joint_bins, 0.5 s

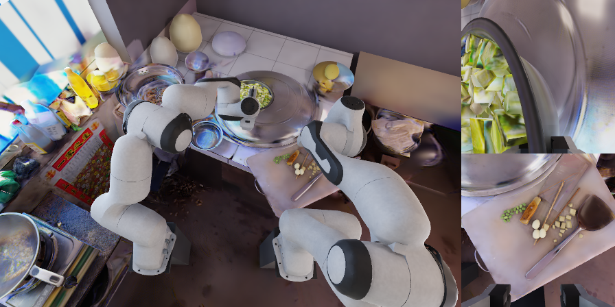R joints -1 -42 -9 -161 -6 119 42, 312 -365 315, 0 1 -100, -4 -100 -1, 38. L joints -22 34 -13 -103 67 158 54, 600 -99 183, 58 -8 -81, -80 12 -59, 12. Camera -176 -14 1142, 48 0 -88, 4 -100 2

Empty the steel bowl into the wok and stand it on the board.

128 128 128 128 128 128 128 129 129 127 127 128 127 127 130 0
